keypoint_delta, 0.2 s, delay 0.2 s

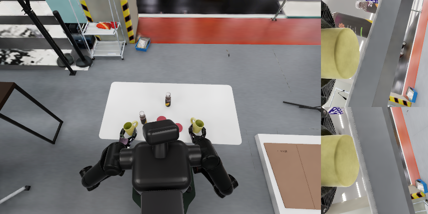R 270 1272 544, 4 6 100, -97 -24 6, 78. L -271 1269 527, 27 -2 96, -93 27 26, 78. Camera 1342, -2 87 49, 100 2 0

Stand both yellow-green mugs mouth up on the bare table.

R523534499463453503541502498 L465527529534467489463520511
